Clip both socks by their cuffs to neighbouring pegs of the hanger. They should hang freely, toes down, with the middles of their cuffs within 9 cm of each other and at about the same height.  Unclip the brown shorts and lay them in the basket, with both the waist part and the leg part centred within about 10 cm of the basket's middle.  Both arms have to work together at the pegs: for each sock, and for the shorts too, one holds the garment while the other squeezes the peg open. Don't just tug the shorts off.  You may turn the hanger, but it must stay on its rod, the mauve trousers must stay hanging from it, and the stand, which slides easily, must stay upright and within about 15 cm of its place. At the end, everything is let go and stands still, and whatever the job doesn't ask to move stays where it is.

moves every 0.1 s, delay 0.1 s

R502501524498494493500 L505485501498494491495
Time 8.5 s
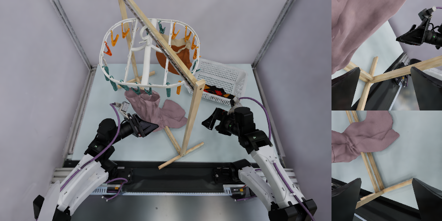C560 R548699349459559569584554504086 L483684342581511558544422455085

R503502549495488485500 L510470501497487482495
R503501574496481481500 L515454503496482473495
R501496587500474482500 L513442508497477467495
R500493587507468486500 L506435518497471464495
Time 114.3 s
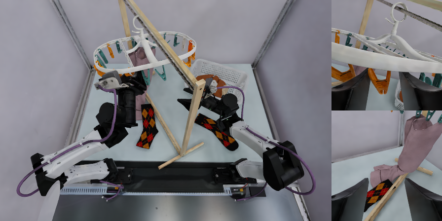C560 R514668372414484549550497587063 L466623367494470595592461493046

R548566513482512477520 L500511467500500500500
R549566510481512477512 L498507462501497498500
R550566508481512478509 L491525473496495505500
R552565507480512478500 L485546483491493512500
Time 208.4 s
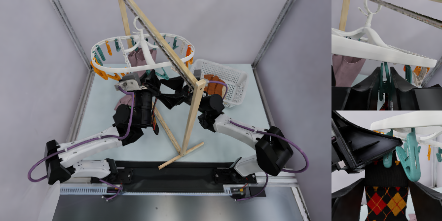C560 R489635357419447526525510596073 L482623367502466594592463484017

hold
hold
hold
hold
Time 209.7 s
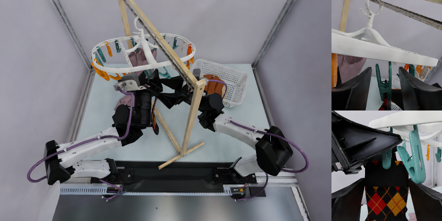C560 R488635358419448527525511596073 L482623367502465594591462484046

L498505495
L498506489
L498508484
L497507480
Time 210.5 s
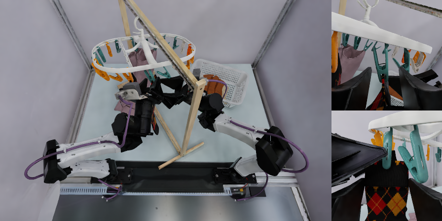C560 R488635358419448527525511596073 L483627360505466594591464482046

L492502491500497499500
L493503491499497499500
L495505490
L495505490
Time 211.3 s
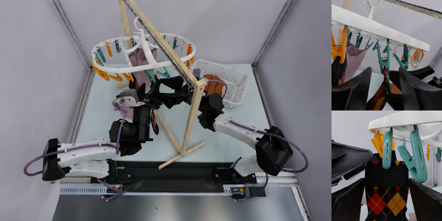C560 R488635358419448527525511596073 L482627356503465593591462482046

L498504499
L499505499
L500504499
L500503500
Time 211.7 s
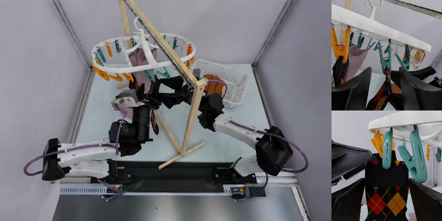C560 R488635358419448527525511596073 L481627355502465594591463484046

hold
hold
hold
hold
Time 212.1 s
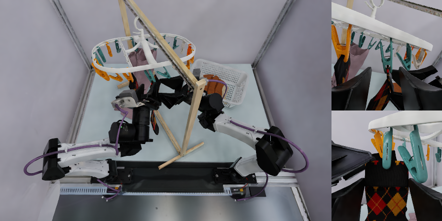C560 R488635358419448527525511596073 L481628355502466594592463485046

R500500500500500500514
R500500500500500500513
R500500500500500500512
hold
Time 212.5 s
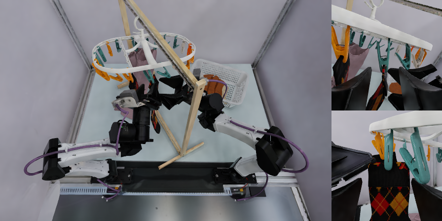C560 R488635358419448527525511596084 L481628355502466594592463485046

hold
hold
hold
hold
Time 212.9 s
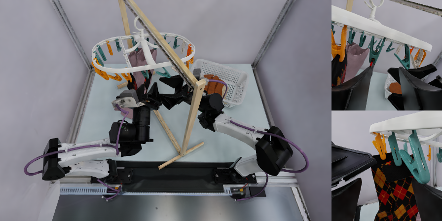C560 R488635358419448527525511596085 L481628355502466594592463485046

hold
R509506497 L499501491496503503500
R517512494 L497502481491505507500
R529520490 L493503474488507510500
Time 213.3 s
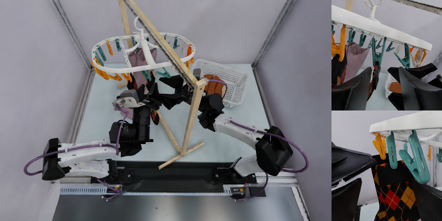C560 R489635358419447527525511596085 L481628354504467594592465484046

R538527486500500498500 L486501474488506511500
R532522486 L485499482490503508500
R529518487499501495500 L487501487492501508500
R525516489498502492500 L490504490493500508500
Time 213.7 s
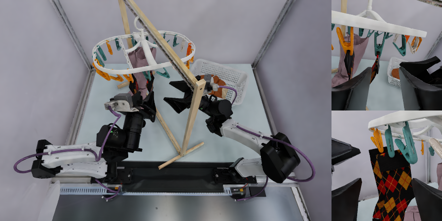C560 R499640357420447529529510595085 L478628347513476596593471480046

R524521493495504489500 L492504491494501507500
R515523497494503489500 L492500494496500504500
R510527501492504485500 L492496497497500501500
R507533506490505482500 L494494499
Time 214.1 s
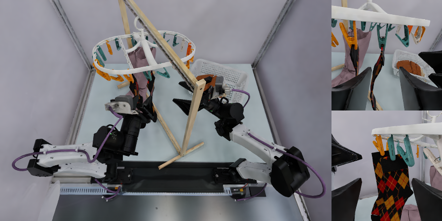C560 R507636353421448531533506594085 L477631344516482597596478480046

R508532507489507482500 L494492499499500497500
R508525503492506484500 L496492499499500497500
R507520501493505485500 L496493499499500496500
R507518502493505486500 L496493499499500496500
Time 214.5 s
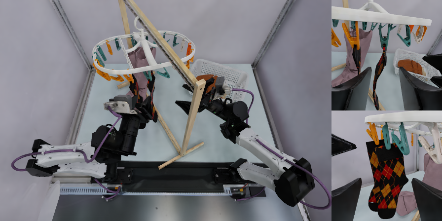C560 R510640353417459538539507592085 L476631344516483597596479480046

R508518502493505487500 L497495499
R508518501494504488500 L498498499
R505518503495503490500
R503517504495502493500
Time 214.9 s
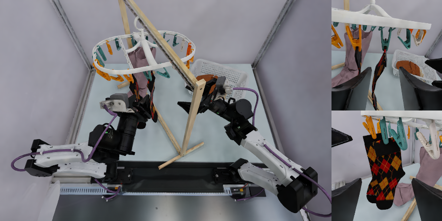C560 R512641352415467542543506590085 L475629344516483597595476481046

R500515503496501495500
R500512502497501496500
R500510502497501496500
R501509502498501497500
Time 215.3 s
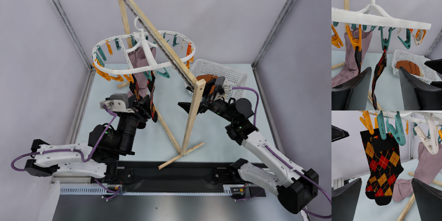C560 R513643353415471544544506590085 L475629344516483597595475481046

R501507501
R501504501
hold
hold
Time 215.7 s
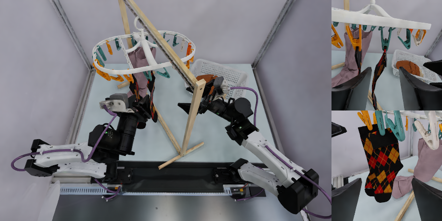C560 R513644353414473544544506589085 L475629344516483597595475481046

hold
hold
hold
hold
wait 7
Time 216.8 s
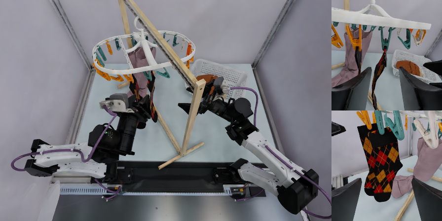C560 R513645353415474545545506589085 L475629344516483597595475481046

done
